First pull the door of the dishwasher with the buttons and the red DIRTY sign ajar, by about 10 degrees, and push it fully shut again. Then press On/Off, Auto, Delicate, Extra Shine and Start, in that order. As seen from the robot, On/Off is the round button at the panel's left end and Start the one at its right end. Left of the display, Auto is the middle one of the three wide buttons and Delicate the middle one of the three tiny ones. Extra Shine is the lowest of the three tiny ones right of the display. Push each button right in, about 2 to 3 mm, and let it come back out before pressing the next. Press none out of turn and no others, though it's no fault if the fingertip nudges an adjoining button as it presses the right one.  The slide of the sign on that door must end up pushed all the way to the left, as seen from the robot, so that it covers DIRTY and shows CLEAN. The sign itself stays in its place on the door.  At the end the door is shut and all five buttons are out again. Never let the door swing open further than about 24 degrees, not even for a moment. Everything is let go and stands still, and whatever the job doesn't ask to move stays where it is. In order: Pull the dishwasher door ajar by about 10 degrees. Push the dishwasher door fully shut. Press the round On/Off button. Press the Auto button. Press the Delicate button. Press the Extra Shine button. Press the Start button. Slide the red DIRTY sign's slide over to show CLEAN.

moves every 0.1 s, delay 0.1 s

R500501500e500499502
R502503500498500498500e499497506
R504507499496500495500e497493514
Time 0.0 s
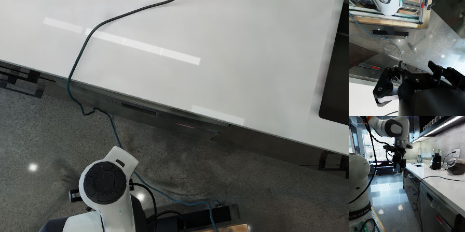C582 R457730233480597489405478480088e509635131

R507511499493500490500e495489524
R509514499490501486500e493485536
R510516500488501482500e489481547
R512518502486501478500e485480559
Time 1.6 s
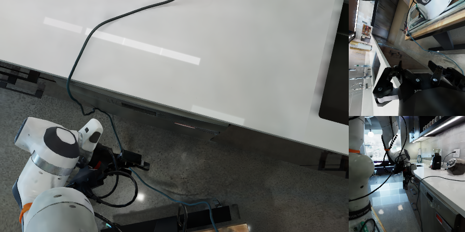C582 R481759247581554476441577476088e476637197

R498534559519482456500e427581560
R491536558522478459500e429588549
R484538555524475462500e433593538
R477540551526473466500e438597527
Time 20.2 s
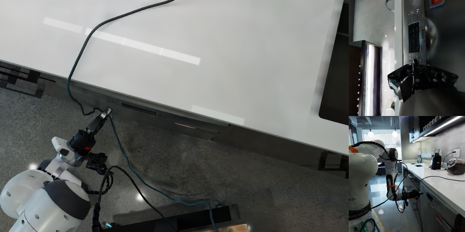C582 R448794299562476575505596526000e434698216

R498499500501503498500
R500500498501502498500
R501501498501502498500
R502501502500502498500
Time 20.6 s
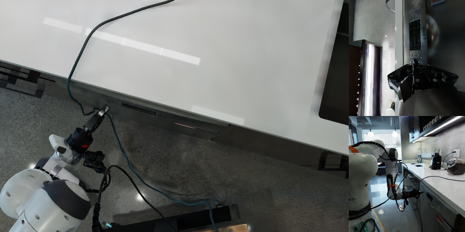C582 R446793300562477575505596526000e434698216

R503500506
R504499509
R505499511
R504500511
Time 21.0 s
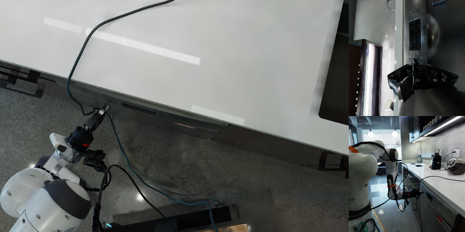C582 R447793301563476574507596526000e434699217

R503501511
R502502511
R502503512
R501503511
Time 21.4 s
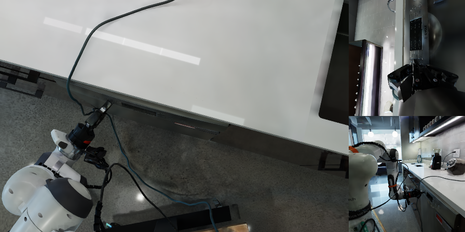C582 R448792303564475573508596526000e434700217

R501503511
R501503511
R501503511
R501503511
R501503511
R501503511
R501503511
R501503511
R498503496
R495502481
R493501473
R508501470
R525499472
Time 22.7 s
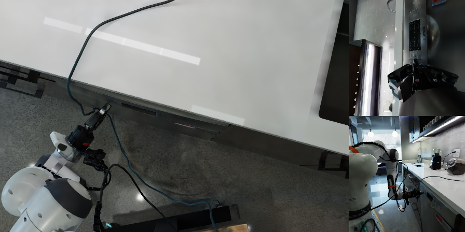C582 R447794300563476573508597525000e434700217

R537497476
R546496479
R550494481
R548492483
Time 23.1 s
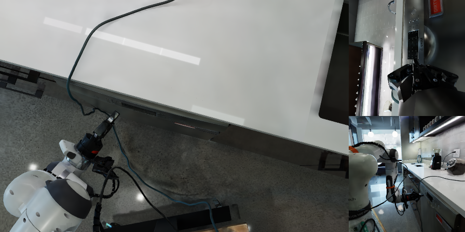C582 R456796294563475574509596525000e434699217

R549492483
R548493483500500503500
R546494484500499503500
R546496484500499504500
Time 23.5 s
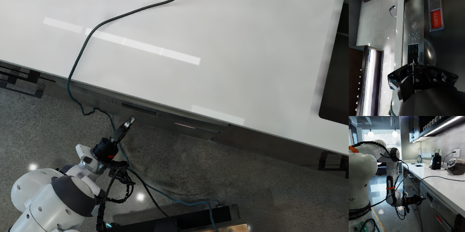C582 R470796290563473573511596527000e436698219

R547497484499499504500
R545498486499498504500
R546498487498498504500
R546498487498498504500
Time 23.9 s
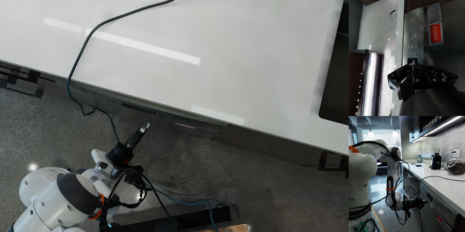C582 R483797286563472572511595528000e438698221

R543498488498499504500
R532498490499499504500
R525498497499499504500
R521498502499498504500
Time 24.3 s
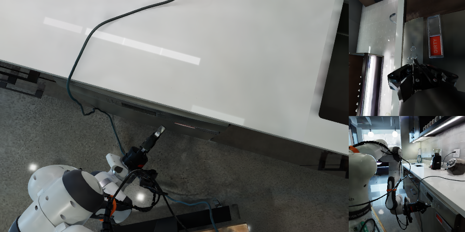C582 R495797283563472572511596527000e440698223

R516499504499498504500
R512499502499499504500
R508499500499499504500
R504499499499499504500
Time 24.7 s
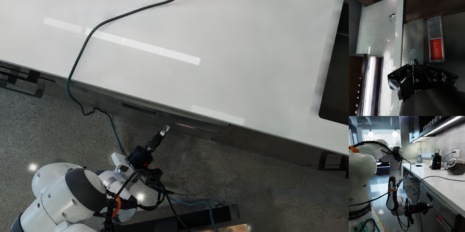C582 R498797284563472572511596527000e441698224

R503499499499499504500
R504499504498499504500
R506498508499499503500
R506496511
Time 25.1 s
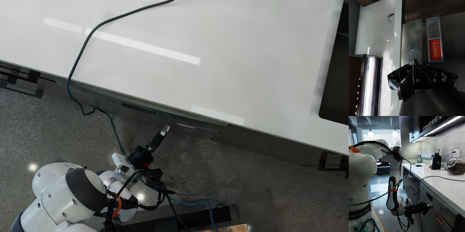C582 R499797285563473573509596527000e442697225

R506497511
R505498510
R504499510
R503499511
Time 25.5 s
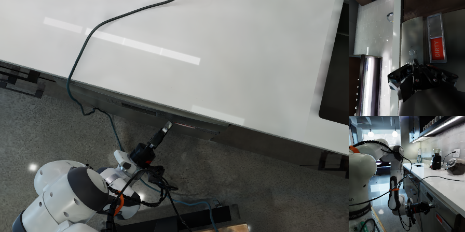C582 R500797288563474573509596527000e443697225

R503499512
R502499510
R502499510
R502499510
R502499510
R502499510
R502499510
R502499510
R502499510
R498499495
R494499480
R492499473
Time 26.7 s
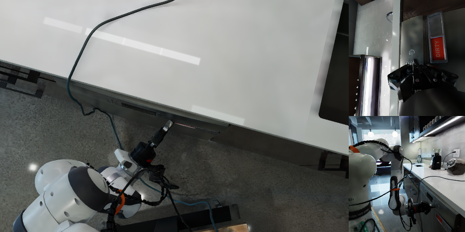C582 R500797288562474574508596527000e443696226

R507493473
R522485478
R523482486
R524481495
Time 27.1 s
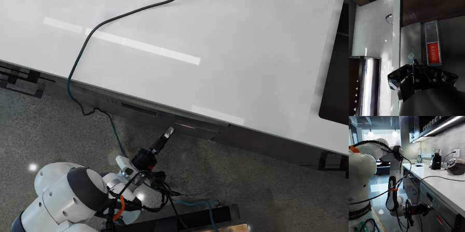C582 R503798282563476574507597525000e443696225

R521483503
R514487505
R509491504
R504495501
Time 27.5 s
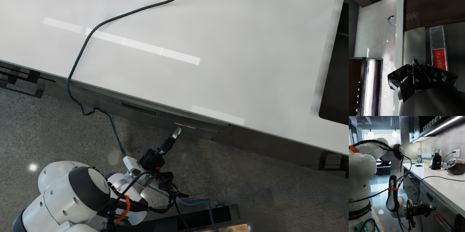C582 R509794282563474573509596527000e444695226

R501497500
R501497504
R502498508
R504499510
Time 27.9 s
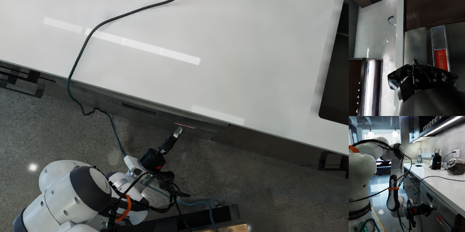C582 R509793283563474573508596527000e444693226

R505500512
R505501512
R504501512
R502502512
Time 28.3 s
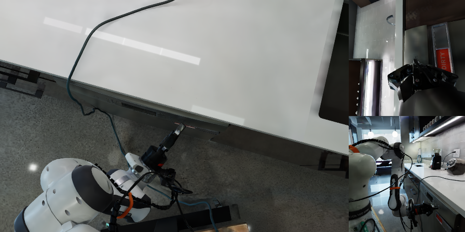C582 R511793285563475574507596527000e445692227

R502502512
R501503513
R502503515
R502503517
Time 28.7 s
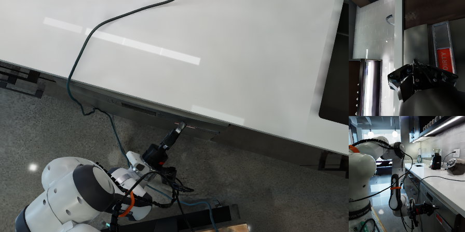C582 R511792287563475574506596527000e446692227

R503503519
R499502505
R495502490
R492501476
R491501472
R503508474
R515514480
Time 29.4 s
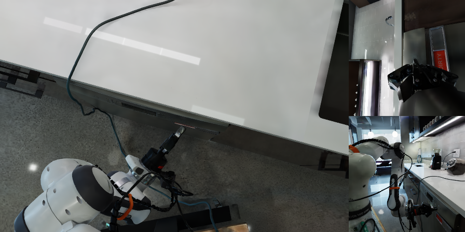C582 R511794282564477574506597525000e446692227

R523518485502500498500
R530526486502500497500
R535531488502500497500
R533533491502500497500
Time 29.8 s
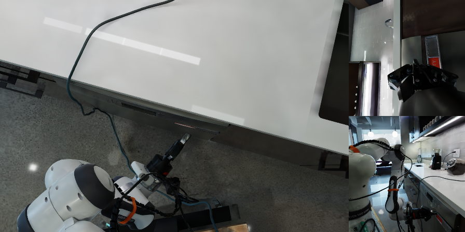C582 R517798277564478574505597524000e446697228

R534536494502499498500
R534539495502499498500
R532537496502499498500
R529533505502499498500
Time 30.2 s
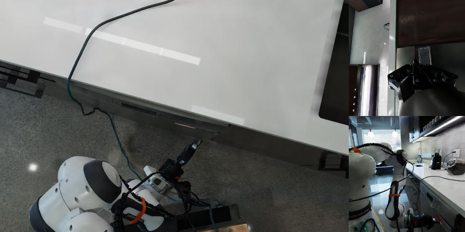C582 R527806274564478573506597524000e448706231

R525528513502499498500
R517521514
R510515511
R506511511
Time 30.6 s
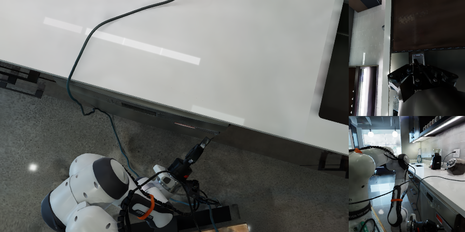C582 R534811276564477573506597525000e451714233

R504509512
R504508514
R505508514
R505508514
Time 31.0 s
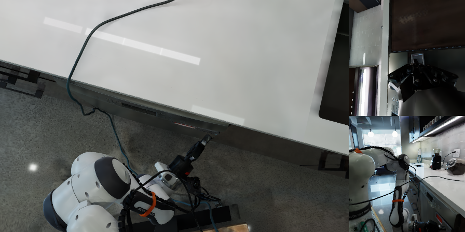C582 R534812278564477573506596526000e452714233

R505509513e510511505
R504509513e511510505
R503508513
R495507516500500497500
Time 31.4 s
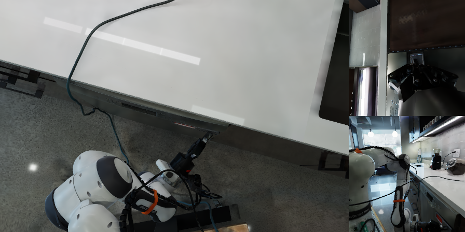C582 R535812280564477573505596526000e453714234

R487507518500500497500
R476507520
R466507523
R460505524501500497500
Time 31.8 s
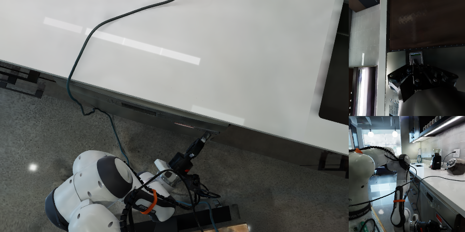C582 R533813281564478574505597525000e453714234

R459503525501500497500
R467502523501500497500
R470502522501499496500
R473502521501499496500
